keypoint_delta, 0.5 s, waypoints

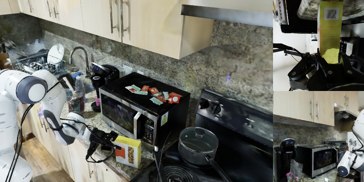R -82 808 862, 94 14 -32, 33 0 94, 47. Camera 925, 0 48 88, 100 0 0

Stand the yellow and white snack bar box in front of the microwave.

R501498499488502468511502530
